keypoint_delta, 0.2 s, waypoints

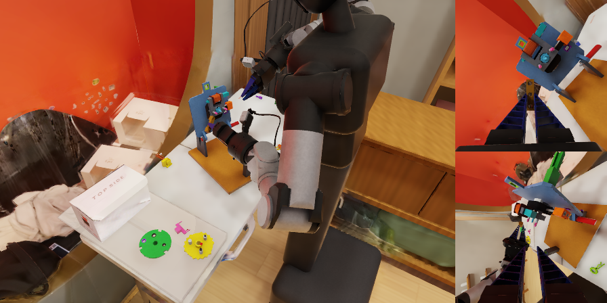R 61 670 1024, -71 50 -50, 28 85 44, 25. L -58 717 908, -56 11 82, 51 82 24, 16. Camera 942, 0 68 73, 100 0 0

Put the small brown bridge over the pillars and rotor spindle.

R500500500498496498501504502 L504497514542495517564516534
